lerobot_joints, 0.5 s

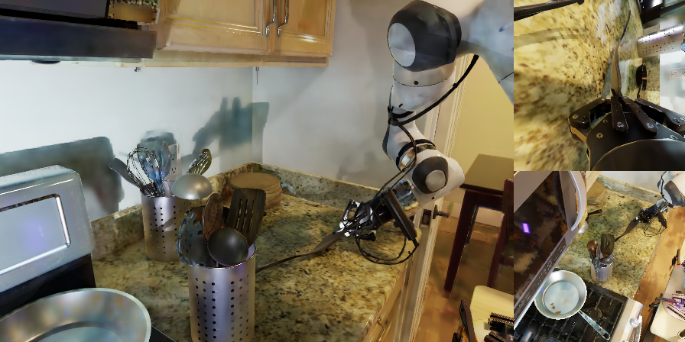R joints -9 38 -41 -129 97 103 -49, 463 -265 38, 69 47 -56, 59 9 80, 5. Camera 139 553 487, 57 -76 -31, -80 -60 2
{"j1.pos": -9.1, "j2.pos": 37.8, "j3.pos": -40.7, "j4.pos": -129.2, "j5.pos": 96.5, "j6.pos": 102.9, "j7.pos": -49.1, "grip.pos": 6}

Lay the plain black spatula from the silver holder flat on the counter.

{"j1.pos": -9.3, "j2.pos": 37.5, "j3.pos": -41.4, "j4.pos": -129.8, "j5.pos": 95.9, "j6.pos": 103.0, "j7.pos": -49.3, "grip.pos": 26}
